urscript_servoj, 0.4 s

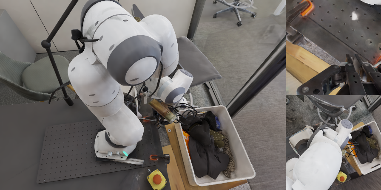R joints 36 -6 -11 -169 -11 137 -4, 191 79 181, -35 -27 -90, -63 78 1, 10. Camera 76 -287 1028, 5 56 -83, 100 -9 0
servoj([0.6303, -0.0969, -0.1861, -2.9421, -0.1920, 2.3825, -0.0645])
rq_move(225)

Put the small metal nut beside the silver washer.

servoj([0.5296, -0.1145, -0.2778, -2.9177, -0.1036, 2.3813, 0.0686])
rq_move(254)
